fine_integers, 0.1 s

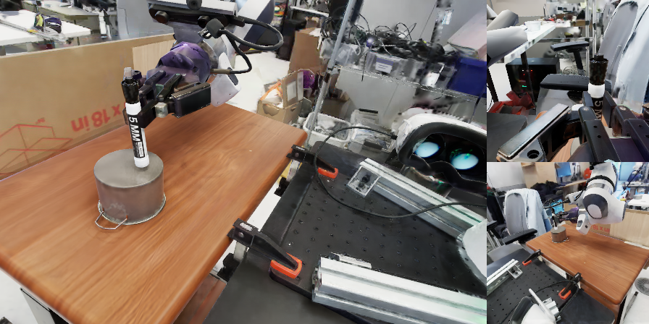R 503 169 148, -22 96 -15, 97 22 -5, 15. Camera 254 402 315, 32 -76 -56, -87 -47 15
50290,16934,14846,-11679,-13950,-9416,1525

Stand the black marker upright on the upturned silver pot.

51696,17258,15693,-11237,-13776,-10140,0
